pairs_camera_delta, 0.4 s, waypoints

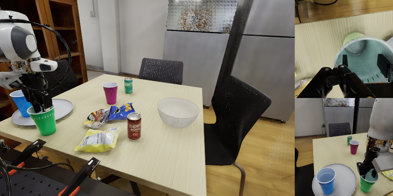R -421 56 583, -4 90 44, -90 -21 37, 53. Camera 420, 4 -90 -43

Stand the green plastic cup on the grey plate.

position x=+1 y=-14 z=-6 rotation rx=-0.3 ry=+0.0 rz=-0.1 grip=+1
